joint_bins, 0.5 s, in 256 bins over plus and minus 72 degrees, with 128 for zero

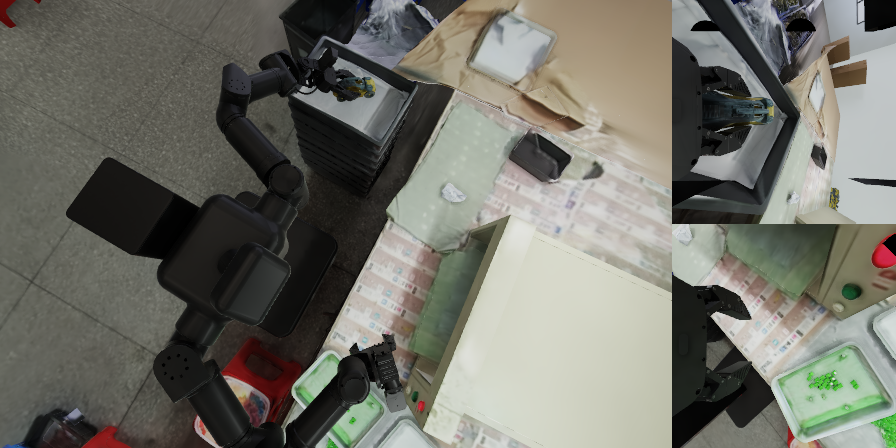R joints -78 -30 82 -105 -171 -29 -89, 413 -26 151, -10 10 -99, -69 -73 -1, 85. L joints 84 18 58 -82 71 -5 -34, -80 775 107, 64 50 -59, 62 -79 0, 59. Camera 228 74 1249, -9 16 -98, 87 50 0

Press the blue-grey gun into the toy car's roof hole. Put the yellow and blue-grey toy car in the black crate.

128 128 128 128 128 128 128 203 117 132 118 142 125 120 127 82
